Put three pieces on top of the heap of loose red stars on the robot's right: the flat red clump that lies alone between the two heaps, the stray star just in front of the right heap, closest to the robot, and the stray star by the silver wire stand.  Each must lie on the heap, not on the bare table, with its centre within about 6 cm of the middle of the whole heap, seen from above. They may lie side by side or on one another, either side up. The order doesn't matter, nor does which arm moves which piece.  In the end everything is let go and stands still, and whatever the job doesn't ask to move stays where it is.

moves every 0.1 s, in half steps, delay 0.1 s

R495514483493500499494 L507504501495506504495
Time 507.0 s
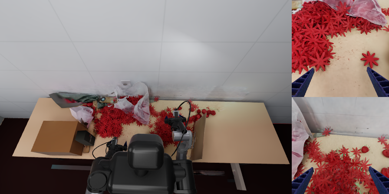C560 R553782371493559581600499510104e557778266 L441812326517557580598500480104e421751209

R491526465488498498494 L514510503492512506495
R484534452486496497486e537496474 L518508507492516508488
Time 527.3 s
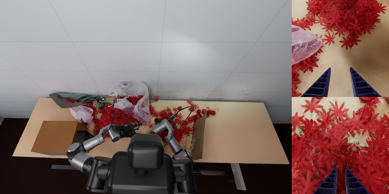C560 R554826363541583537569499427017e560772286 L483810344565572525536500407039e386748289

R497476497
R490458491
R487444490508500494515
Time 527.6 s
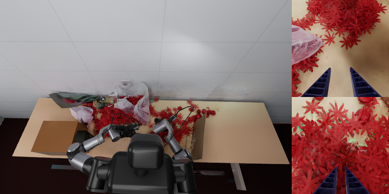C560 R553822362541583537568499427017e560772286 L483810344565572525536500407039e386748289

R488436488514500487515
R488458488511498489516
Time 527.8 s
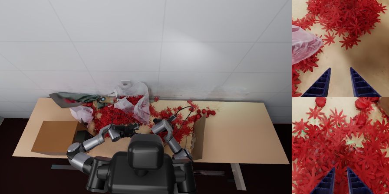C560 R553817361544580540568499427027e560772286 L483810344565572525536500407039e386748289

R493480494509498492509
R497492497505500496500
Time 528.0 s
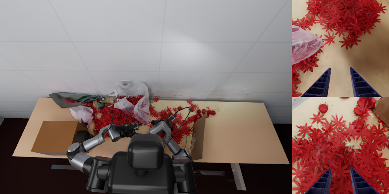C560 R552813360547577544568499427037e560773285 L483810344565572525536500407039e386748289

R497498497
hold
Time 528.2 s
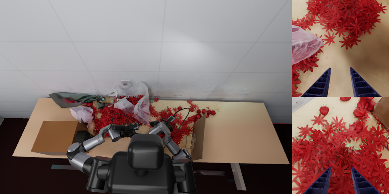C560 R551813360548576545569499427039e559773284 L483810344565572525536500407039e386748289

hold
hold
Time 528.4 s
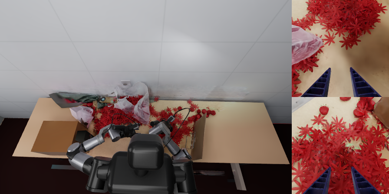C560 R551813360548576544569499427039e559773284 L483810344565572525536500407039e386748289

hold
hold
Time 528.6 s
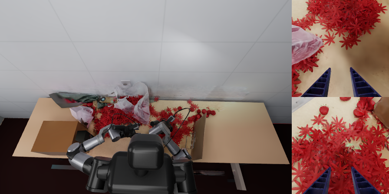C560 R551813360548576544569499427039e559773284 L483810344565572525536500407039e386748289

hold
hold
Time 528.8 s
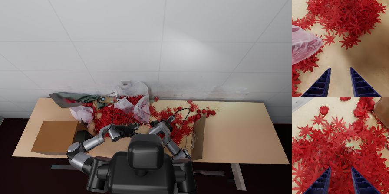C560 R551812360548576544569499427039e559773284 L483810344565572525536500407039e386748289

hold
hold
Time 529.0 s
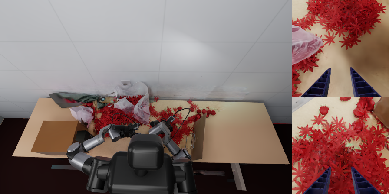C560 R551812360548576544569499427039e559773284 L483810344565572525536500407039e386748289

hold
hold
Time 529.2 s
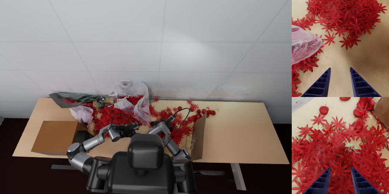C560 R551812360548576544569499427039e559773284 L483810344565572525536500407039e386748289

hold
hold
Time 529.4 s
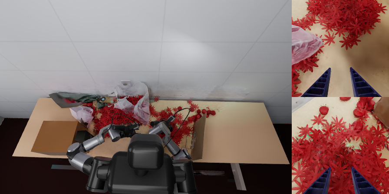C560 R551812360548576544569499427039e559773284 L483810344565572525536500407039e386748289

done
